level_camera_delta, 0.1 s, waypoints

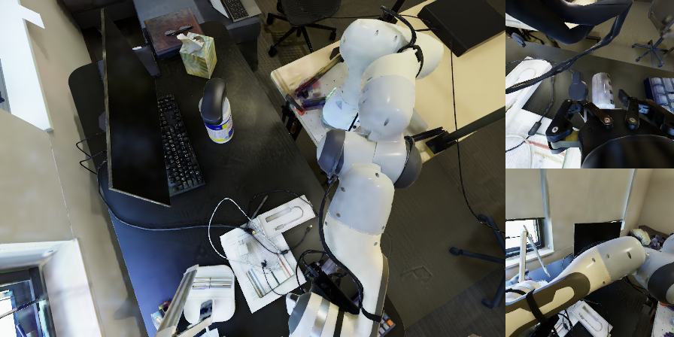R 285 836 -122, 51 70 51, 69 2 -72, 76. Camera 873, 2 96 29, 100 -2 0

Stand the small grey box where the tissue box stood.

R503515503498499500501
